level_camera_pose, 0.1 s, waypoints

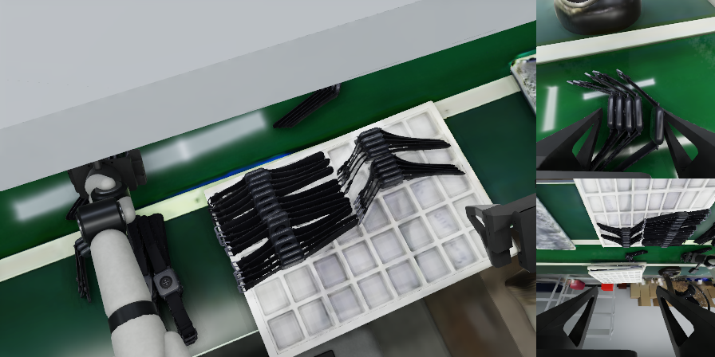R 277 533 158, -20 81 55, -94 1 -35, 89. L -302 872 345, -13 70 70, 98 1 17, 84. Camera 891, 0 94 33, 100 0 0
R569633290480581555406501465089 L424718336487570570598501517084

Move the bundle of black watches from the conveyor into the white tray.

L425718337487569571599501517074
